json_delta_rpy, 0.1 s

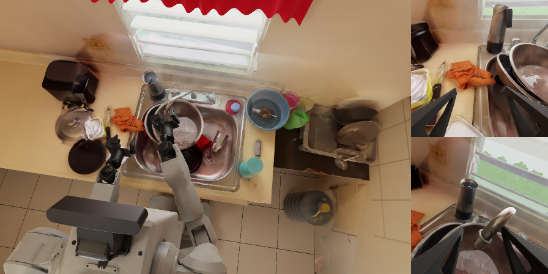R 585 53 326, 94 28 -20, 33 -89 31, 69. L 448 251 238, 93 1 -37, 1 -100 -1, 89. Camera 198 -197 1304, 28 4 -96, 14 -99 0

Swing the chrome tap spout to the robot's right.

{"right": {"position": {"x": 2.2, "y": 0.8, "z": 1.1}, "grip": 0.78}}
